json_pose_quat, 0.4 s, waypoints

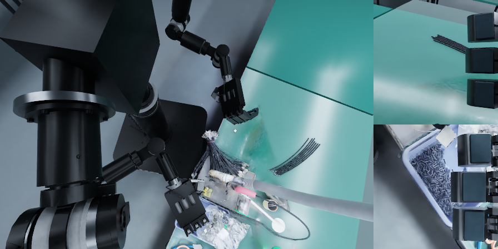R 301 -374 126, -8 11 -99, -2 99 11, 13, tips -110 -72 126, -94 -91 115, -67 -105 114, -45 -124 111. L 449 69 124, 70 27 -66, 63 -67 39, 36, tips -112 66 131, -105 108 130, -82 128 130, -57 145 122. Base. Camera 252 -312 920, -6 31 -95, 98 19 0
{"right": {"position": [0.301, -0.374, 0.126], "rotation": [0.038, 0.012, -0.998, -0.055], "gripper": 0.013, "thumb": [-0.110, -0.072, 0.126], "index": [-0.094, -0.091, 0.115], "middle": [-0.067, -0.105, 0.114], "ring": [-0.045, -0.124, 0.111]}, "left": {"position": [0.449, 0.069, 0.124], "rotation": [0.035, 0.817, 0.403, 0.410], "gripper": 0.036, "thumb": [-0.112, 0.066, 0.131], "index": [-0.105, 0.108, 0.130], "middle": [-0.082, 0.128, 0.130], "ring": [-0.057, 0.145, 0.122]}, "base": [0.000, 0.000, 0.000]}

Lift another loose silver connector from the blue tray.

{"right": {"position": [0.293, -0.296, 0.164], "rotation": [0.051, 0.235, -0.970, -0.037], "gripper": 0.012, "middle": [-0.067, -0.105, 0.115]}, "left": {"position": [0.443, 0.106, 0.144], "rotation": [0.087, 0.741, 0.276, 0.606], "thumb": [-0.112, 0.067, 0.130], "index": [-0.104, 0.107, 0.130], "ring": [-0.057, 0.144, 0.122]}}
